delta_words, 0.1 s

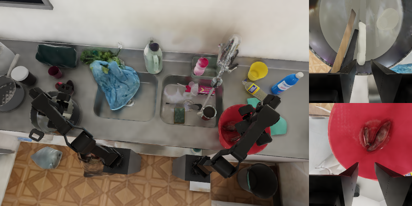R 466 894 178, 29 96 -8, -27 16 95, 31. L -498 974 279, -8 99 8, 18 -6 98, 28. Camera 1240, -1 94 33, 100 1 0

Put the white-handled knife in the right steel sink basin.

R right 0 open 1 L left 1 down 7 away 1 tipright 1 open 5
